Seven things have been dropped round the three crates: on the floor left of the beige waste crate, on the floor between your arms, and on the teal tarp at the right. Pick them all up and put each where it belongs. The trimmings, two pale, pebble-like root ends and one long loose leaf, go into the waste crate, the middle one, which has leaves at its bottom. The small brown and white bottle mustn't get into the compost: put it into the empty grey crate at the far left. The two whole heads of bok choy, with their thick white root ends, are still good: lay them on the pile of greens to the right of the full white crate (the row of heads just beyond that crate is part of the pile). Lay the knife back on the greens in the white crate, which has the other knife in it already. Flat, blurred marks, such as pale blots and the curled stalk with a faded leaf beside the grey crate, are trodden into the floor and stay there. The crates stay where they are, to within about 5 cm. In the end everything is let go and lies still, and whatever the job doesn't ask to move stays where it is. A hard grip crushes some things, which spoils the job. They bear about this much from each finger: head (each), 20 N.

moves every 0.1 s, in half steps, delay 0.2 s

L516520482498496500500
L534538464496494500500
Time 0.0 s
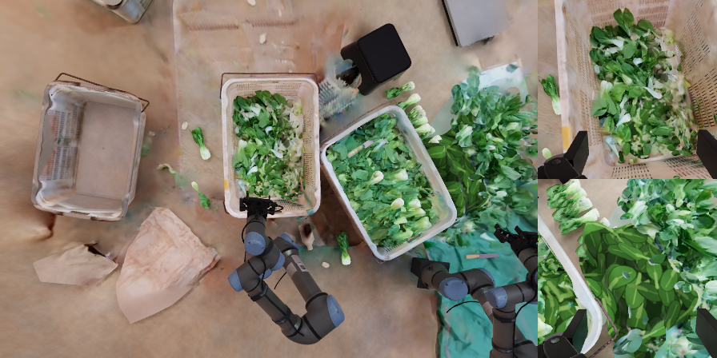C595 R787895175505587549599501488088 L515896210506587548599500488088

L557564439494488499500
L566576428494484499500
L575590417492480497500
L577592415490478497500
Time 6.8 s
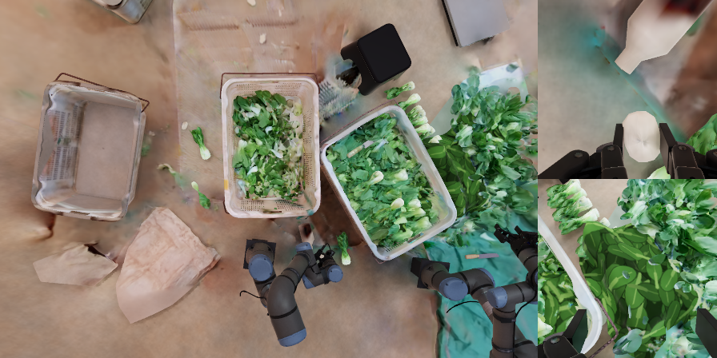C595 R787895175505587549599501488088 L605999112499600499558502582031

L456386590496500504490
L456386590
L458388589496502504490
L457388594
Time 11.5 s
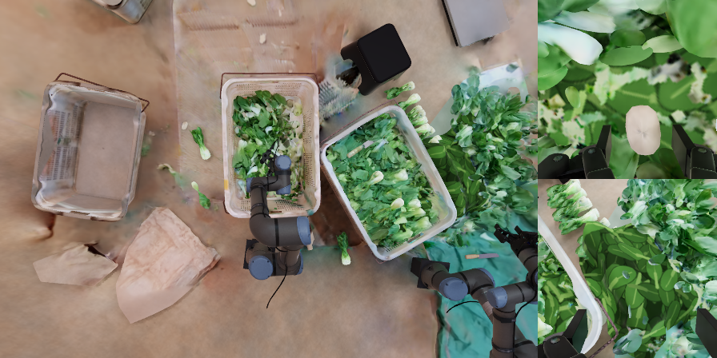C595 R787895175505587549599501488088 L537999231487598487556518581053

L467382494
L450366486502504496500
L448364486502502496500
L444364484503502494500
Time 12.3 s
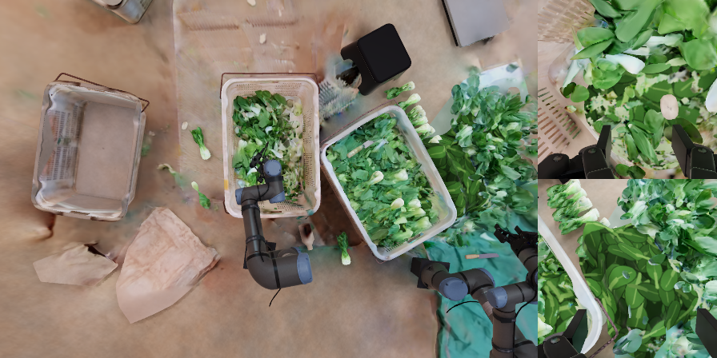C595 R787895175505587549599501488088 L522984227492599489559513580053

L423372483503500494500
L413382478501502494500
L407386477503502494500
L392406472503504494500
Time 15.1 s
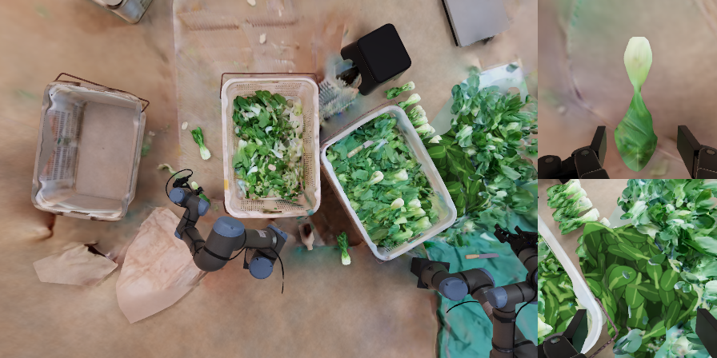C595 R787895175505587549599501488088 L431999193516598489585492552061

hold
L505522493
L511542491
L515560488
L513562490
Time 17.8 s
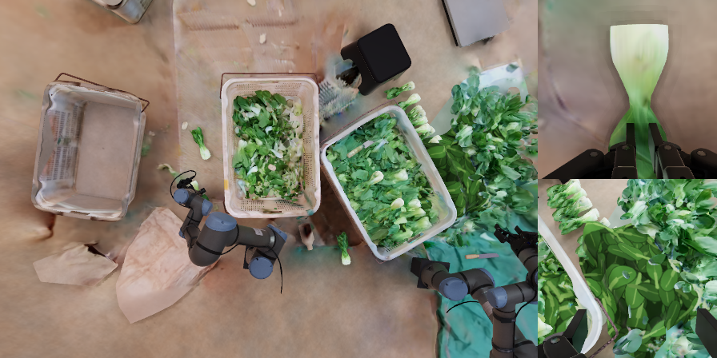C595 R787895175505587549599501488088 L433999191517598489585491552013

L497358523498498500490
L501352530498496500490
L506352532496494500490
L510354537496494500490
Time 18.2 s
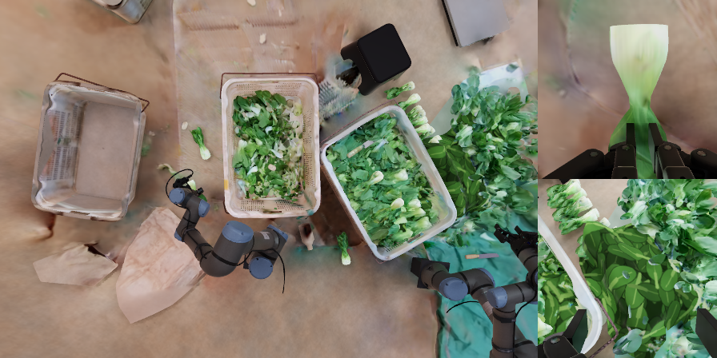C595 R787895175505587549599501488088 L433999195517598488584492553013

L513356539496494500490
L517358542
L519358542496496500490
L526360547496494500490
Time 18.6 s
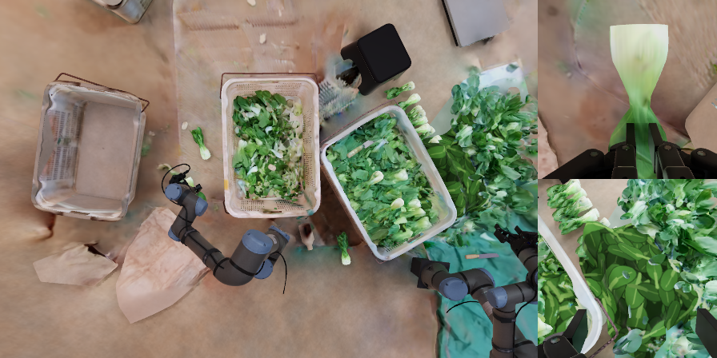C595 R787895175505587549599501488088 L435986202517598487582493556013

L528360549494492503490
L538364552496490502490
L544366553496490502490
L563378555498486502490
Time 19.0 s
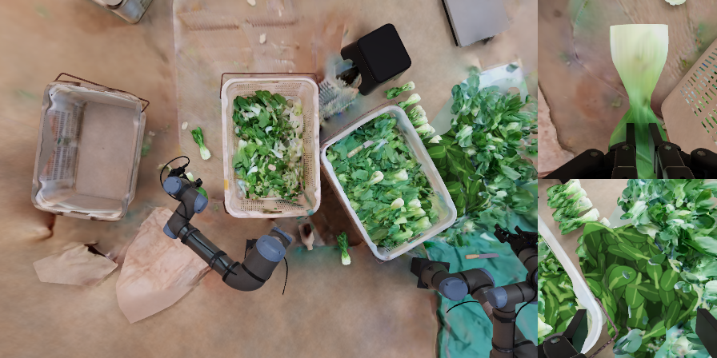C595 R787895175505587549599501488088 L440961210516597485580496560013

L575388560498484504490
L602416561500478504490
L616436561500476504490
L633468557502472504490
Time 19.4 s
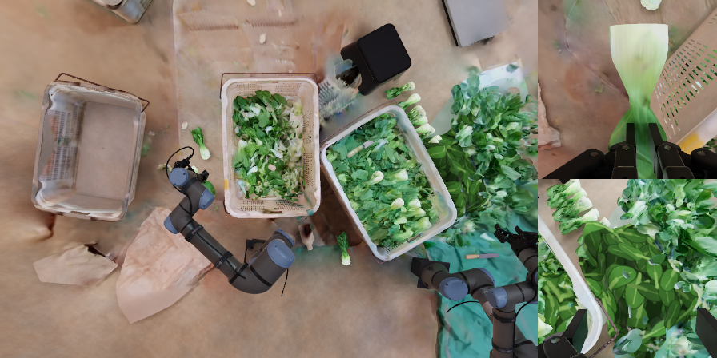C595 R787895175505587549599501488088 L454940221516598485573498568013

L637482554503470506490
L641498552505466505490
L641502550505464505490
L637518553505460505490
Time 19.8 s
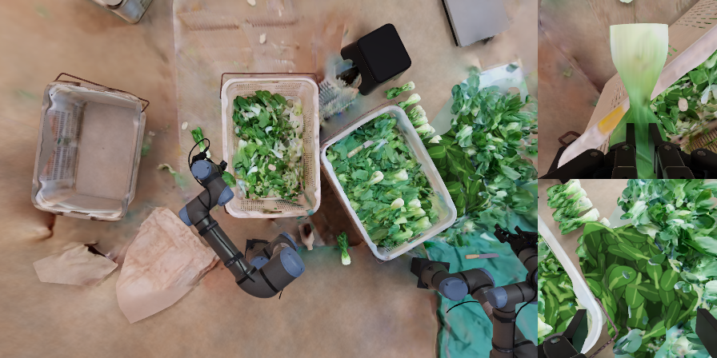C595 R787895175505587549599501488088 L479936231515598490559499581013

L635528557507458505490
L626554560507454505490
L616570561509452505490
L598596561507452505490
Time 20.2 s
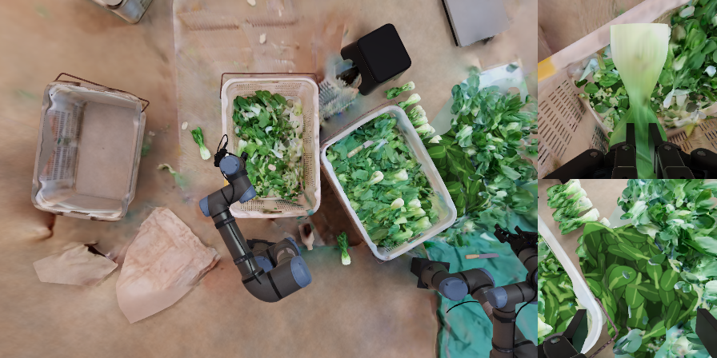C595 R787895175505587549599501488088 L503940241513599498536497593013

L588606560509452505490
L573620556507452505490
L565624555507452505490
L555632554507454505490
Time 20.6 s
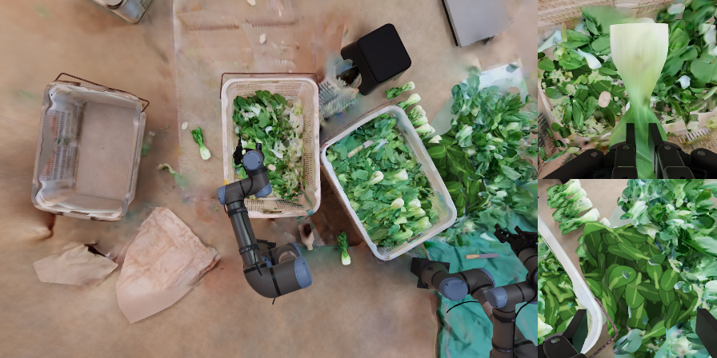C595 R787895175505587549599501488088 L520958252509599507506493600013

L550634553506456503490
L546636551506458503490
L542638551504462504490
L540640550502466504490
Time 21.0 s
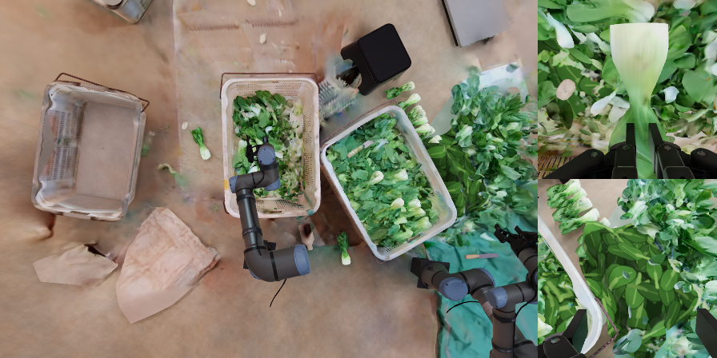C595 R787895175505587549599501488088 L529982262503599513478488597013

L538640548502470502490
L531628541502478502490
L524618533500484502490
L512592519498492500490
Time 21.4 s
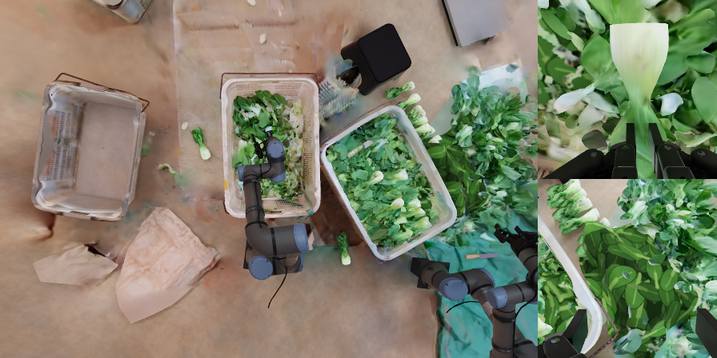C595 R787895175505587549599501488088 L536999271499599515460485590013

L507572507
L500536500
L500516500
hold
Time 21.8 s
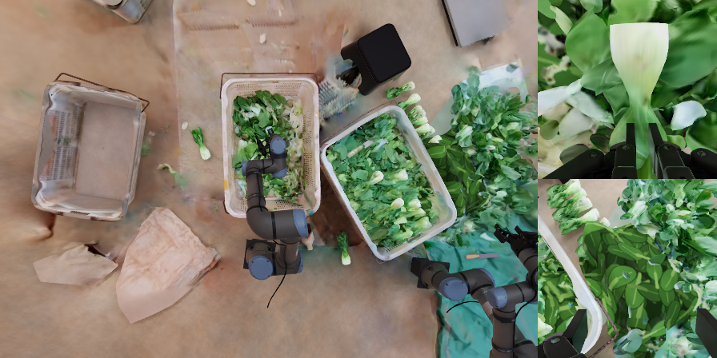C595 R787895175505587549599501488088 L538999274498599515457486589013

hold
L500502500500500500540
L498502500500500500540
L500502500500500500540
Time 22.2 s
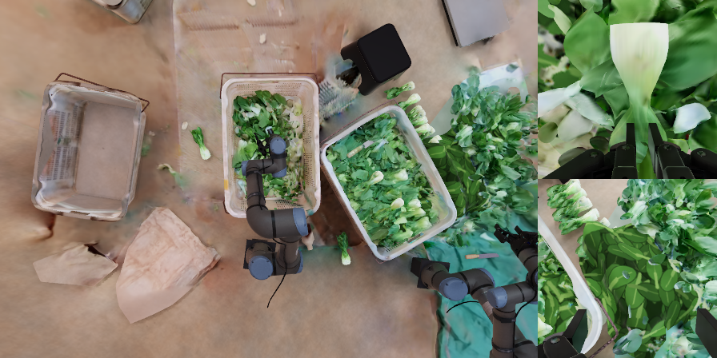C595 R787895175505587549599501488088 L538999274498599515457486589013

L500500500500500500531
L500500500500500500520
L500500500500500500508
hold
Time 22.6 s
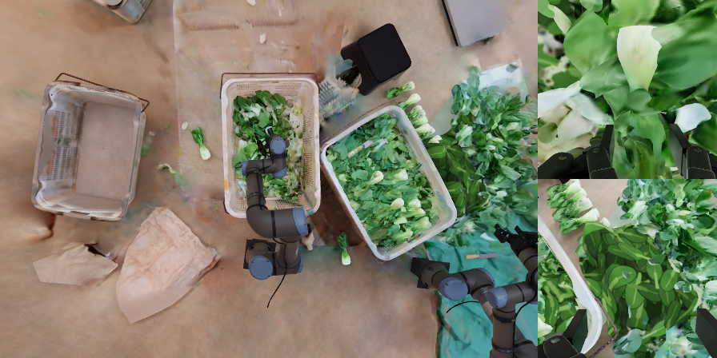C595 R787895175505587549599501488088 L538999274498599515457486589056

hold
L500468498
L499438494
L475396495500494500500
L451384496498488500500
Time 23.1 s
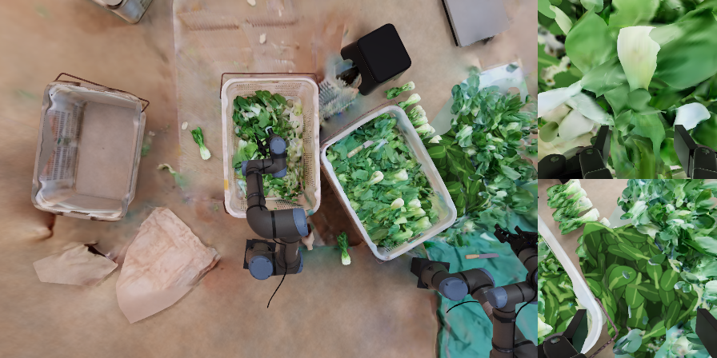C595 R787895175505587549599501488088 L538999273498599515457486589056

L430368500498484500500
L428366500498486502500
L425366499500490502500
L425368499500492500500
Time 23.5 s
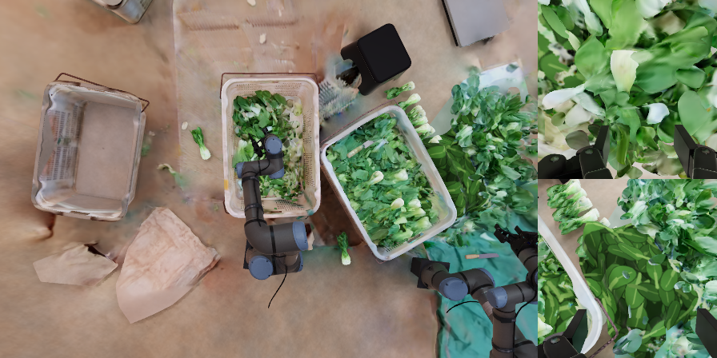C595 R787895175505587549599501488088 L528994273497599513450487586056

L421368499500492498500
L421368499498492498500
L415372496498492498500
L411376496498492498500
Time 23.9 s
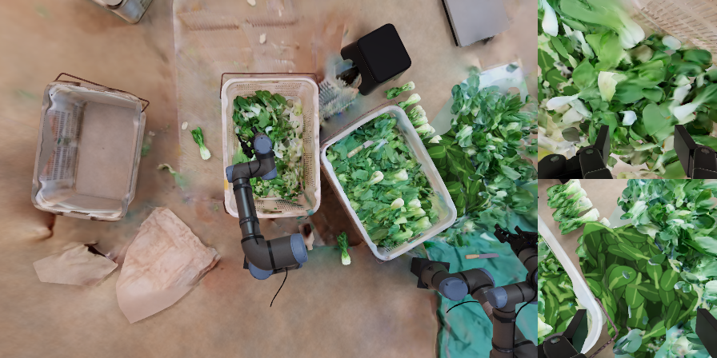C595 R787895175505587549599501488088 L514970272497599512445488583056

L397388496498488498500
L389398497498484498500
L373426495496478498500
L362444494494476497500
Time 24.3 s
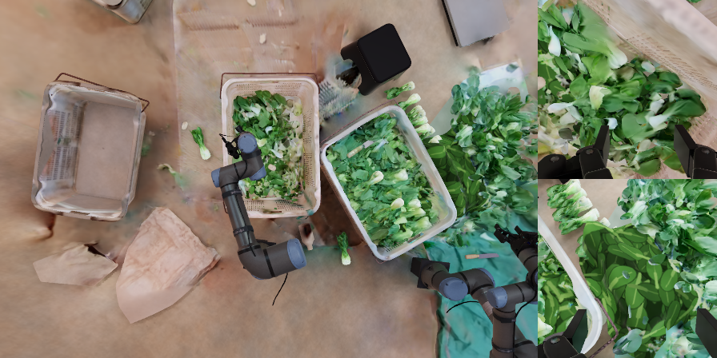C595 R787895175505587549599501488088 L496950272497599510439490579056

L354474493492470497511
L350490491492464497511
L356524493490458499510
L360544492490454497500
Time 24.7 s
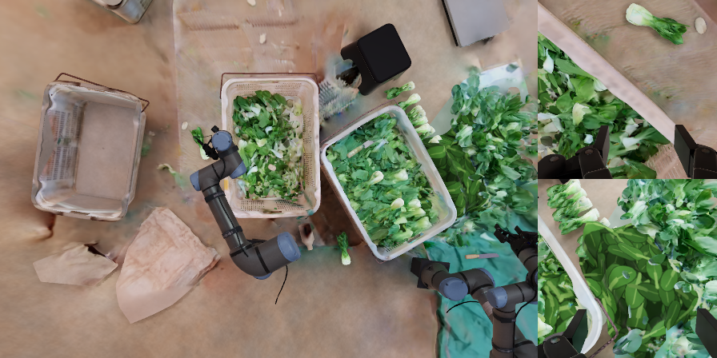C595 R787895175505587549599501488088 L470943271497600505426495567066

L380582494488448497500
L394600492488444497500
L419624493488442497500
L431632494488442497500
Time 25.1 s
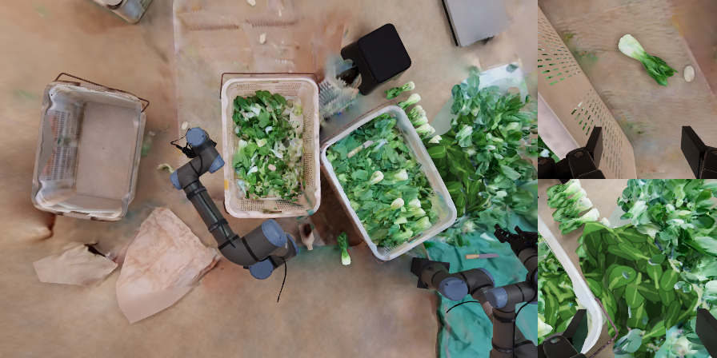C595 R787895175505587549599501488088 L447955269499600497408500540067

L451642494488440497500
L461646492488440497500
L473646491490444497500
L479650488490446497500
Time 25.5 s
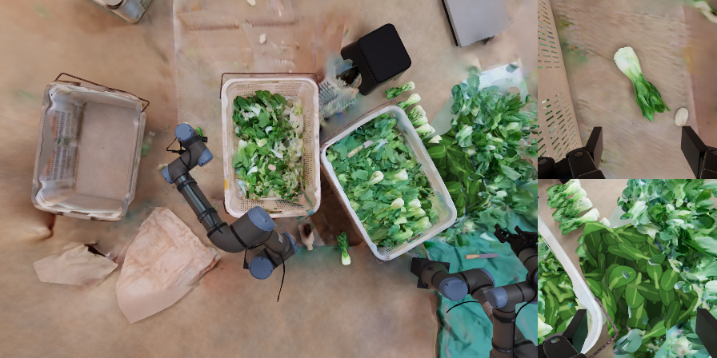C595 R787895175505587549599501488088 L436983268504599489400503499067

L490650485492452497500
L496650484494456497500
L504642483496466496500
L508634483498472496500
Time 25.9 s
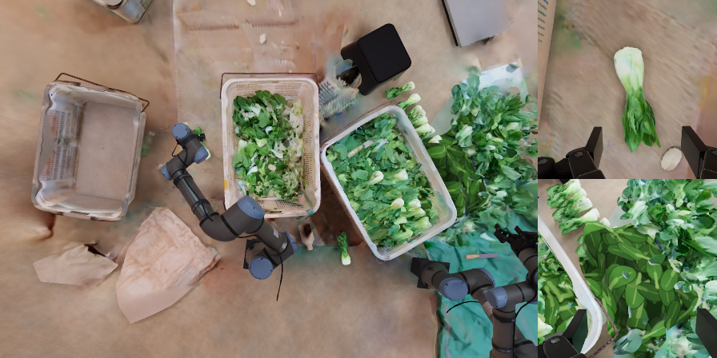C595 R787895175505587549599501488088 L434999266509599486405505469067

L510604485498486498500
L509580487
L503540494
L504518496
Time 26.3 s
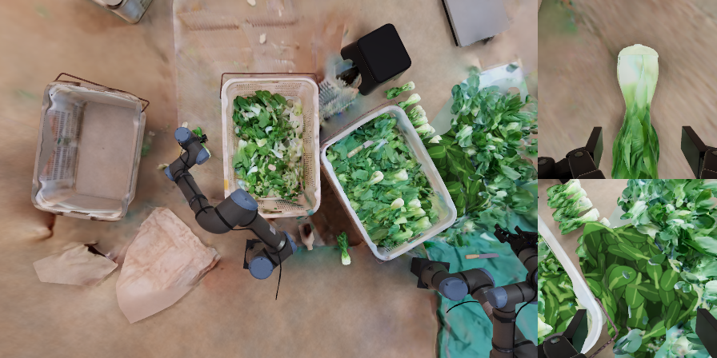C595 R787895175505587549599501488088 L435999264512598486408505461067

hold
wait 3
L505524495
L509546491
L513568488
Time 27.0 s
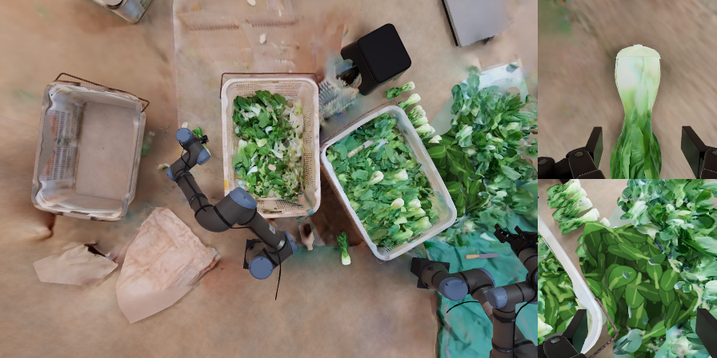C595 R787895175505587549599501488088 L436999263511598486408505461067

L511570489
L509558491
L507544493
L504522496
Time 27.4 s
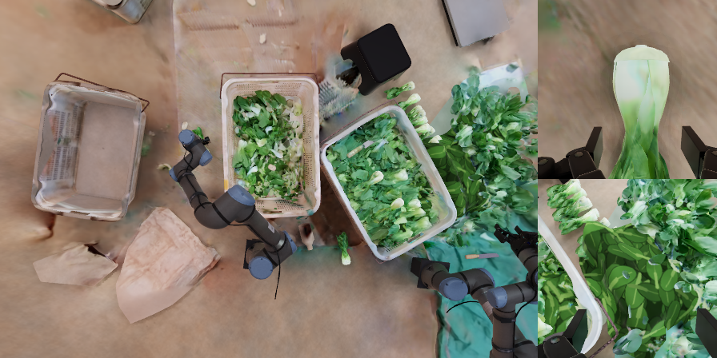C595 R787895175505587549599501488088 L437999261511598486408505461067

L502512498
hold
hold
hold
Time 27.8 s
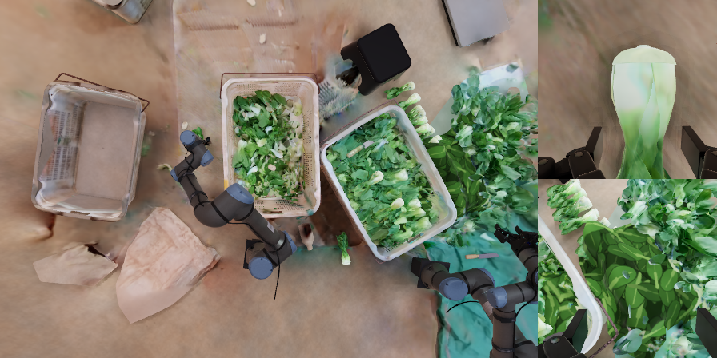C595 R787895175505587549599501488088 L438999261512598486408505461067

hold
L500500500500498500470
L500500500500498500470
L500500500500498500470
L500502500500500500485
L498484502
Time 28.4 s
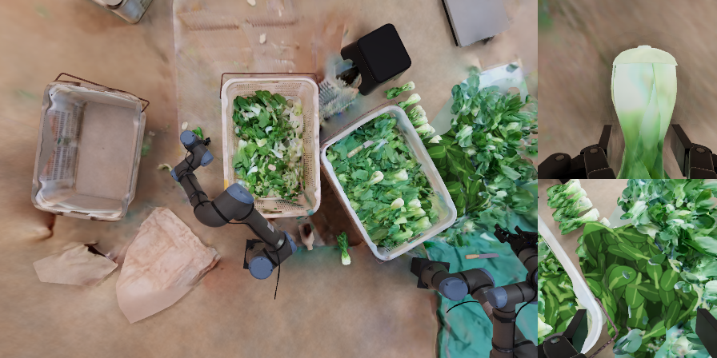C595 R787895175505587549599501488088 L438999261512598486408505460037

L496468504
L493434509
L490414515
L488406516
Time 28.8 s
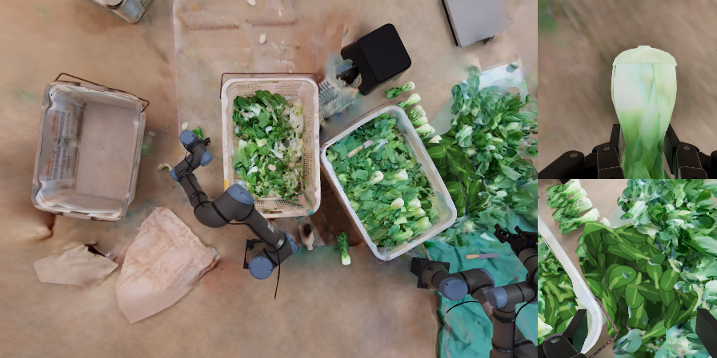C595 R787895175505587549599501488088 L438999261512598485408505460036

L488412516
L493444509
L496472504
L500496500
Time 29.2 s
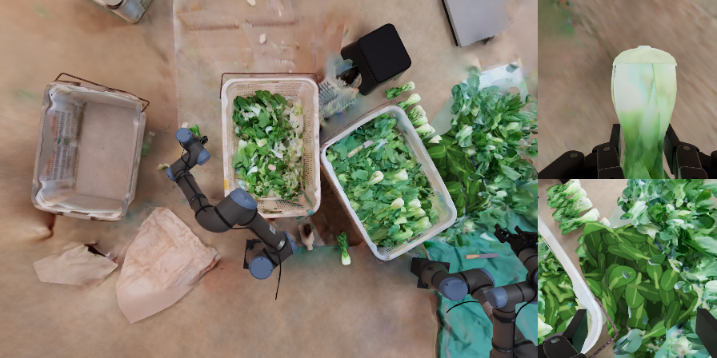C595 R787895175505587549599501488088 L436999264512598485408505460036

L500496502
L498496502
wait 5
L501468492
L504438483
L508398461
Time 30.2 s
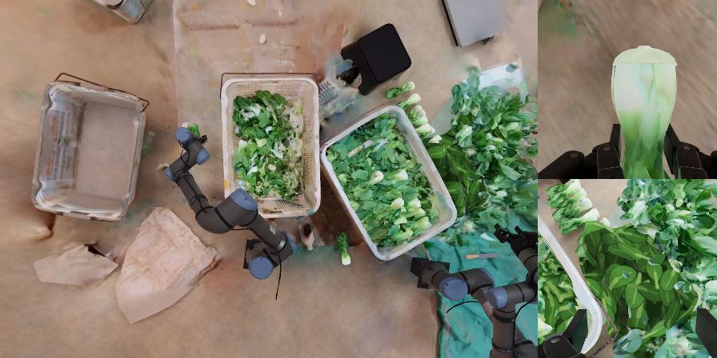C595 R787895175505587549599501488088 L436999264512598486408505460036

L510384445502502500500
L516372428
L519372425502504500500
L525372421502506498500
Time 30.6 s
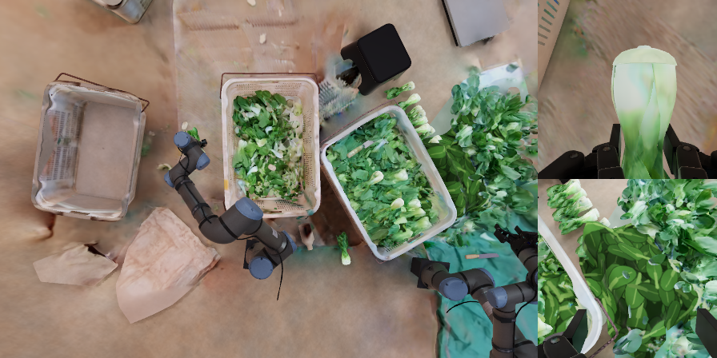C595 R787895175505587549599501488088 L438999255511598487408505461036

L525372419502510500500
L530376416504516500500
L532378416504522500500
L538382413504528500500
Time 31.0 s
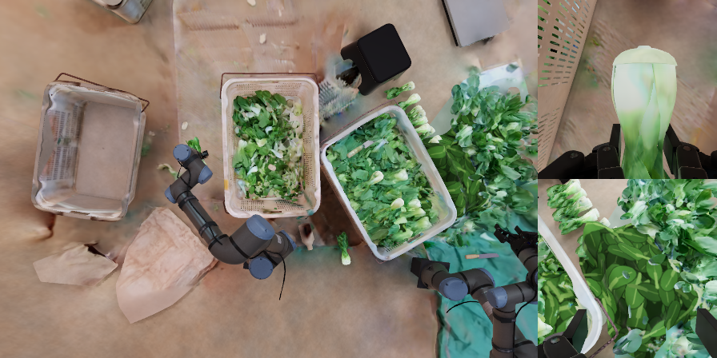C595 R787895175505587549599501488088 L443980241511599487406506467036

L542384413504530500500
L552390411504532502500
L558394411504532502500
L572404409504532502500
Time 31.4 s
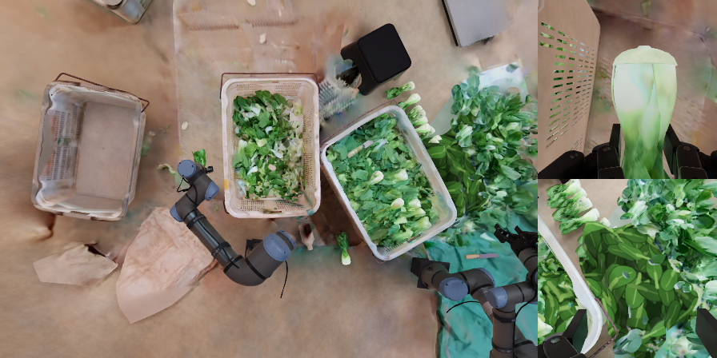C595 R787895175505587549599501488088 L452956223508599489401507487036

L582412408504534500500
L596430408504534500500
L604442409504536502500
L614462410504536502500
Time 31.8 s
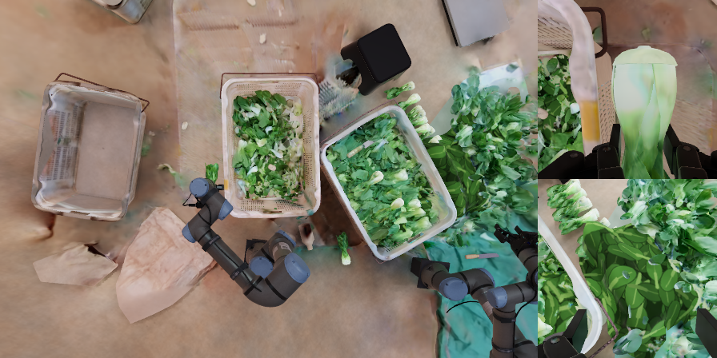C595 R787895175505587549599501488088 L465941208506599490400507506036

L621472411504536504500
L625486413504536502500
L625494413504536504500
L625502413502536502500
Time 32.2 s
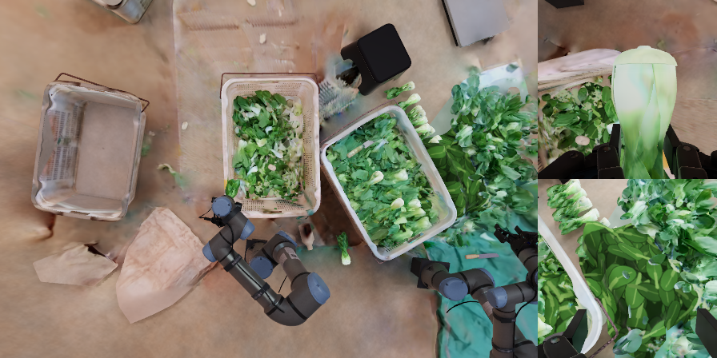C595 R787895175505587549599501488088 L487935192502600492404504528036

L625508411502536504500
L622512409502536504500
L620516407502536504500
L618522408500534504500
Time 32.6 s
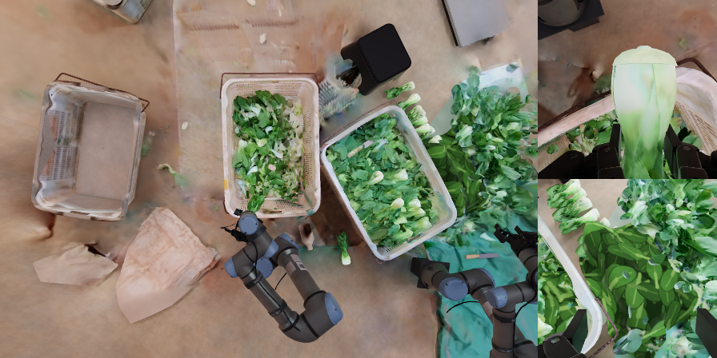C595 R787895175505587549599501488088 L512936174498600494414501552036

L618526408500534504500
L616534406500534504500
L614538406500534504500
L610546405498532504500
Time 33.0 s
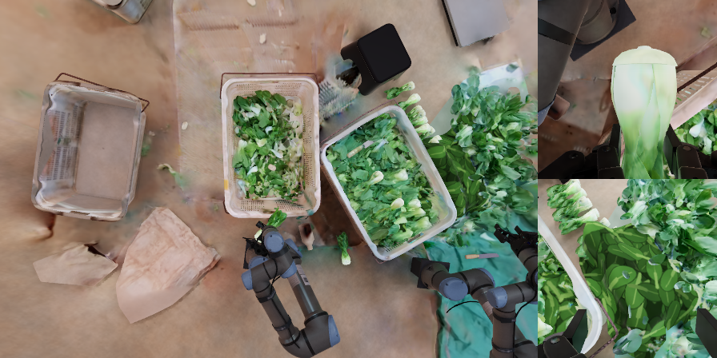C595 R787895175505587549599501488088 L531940159495600496426499567036

L608548405498530504500
L606556405496530504500
L604560407496530504500
L602568408496528504500
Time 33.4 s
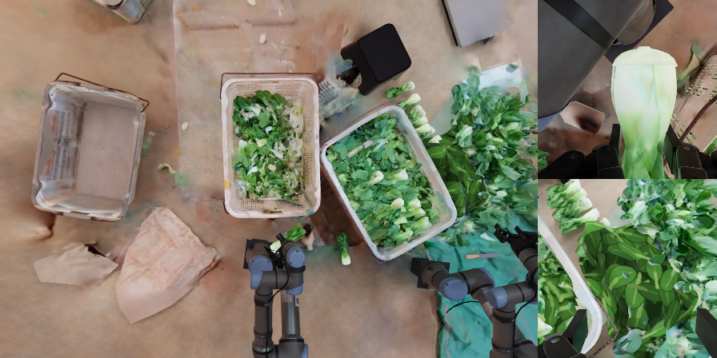C595 R787895175505587549599501488088 L552948142491600497441497581036

L600570408496528502500
L598578408496526502500
L594582410495526505500
L592588411495526505500
